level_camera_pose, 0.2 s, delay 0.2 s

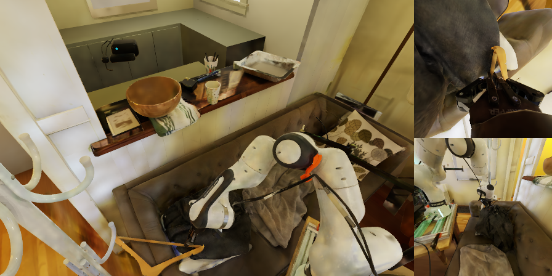R -93 1044 383, -44 83 -35, -10 -44 -89, 10. Camera 1045, 0 69 73, 100 0 0
R477761346456583465490456411010

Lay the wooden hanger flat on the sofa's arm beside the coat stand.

R476761346456582464490456411000
